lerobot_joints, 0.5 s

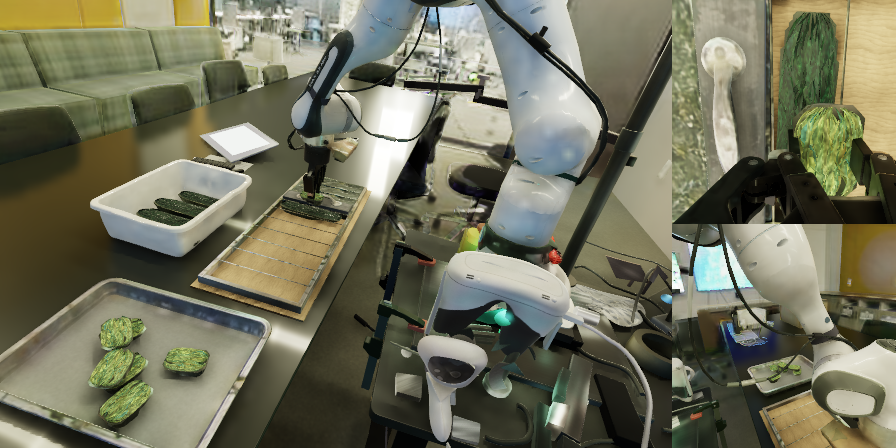R joints -13 36 -10 -119 12 153 -38, 524 -227 81, -2 0 -100, -11 99 1, 39. Camera 123 716 586, 28 -82 -50, -92 -38 12
{"j1.pos": -12.7, "j2.pos": 35.6, "j3.pos": -9.7, "j4.pos": -119.1, "j5.pos": 12.3, "j6.pos": 152.8, "j7.pos": -37.7, "grip.pos": 44}

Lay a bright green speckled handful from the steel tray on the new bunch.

{"j1.pos": -13.9, "j2.pos": 40.1, "j3.pos": -8.4, "j4.pos": -117.0, "j5.pos": 13.6, "j6.pos": 156.2, "j7.pos": -39.0, "grip.pos": 0}
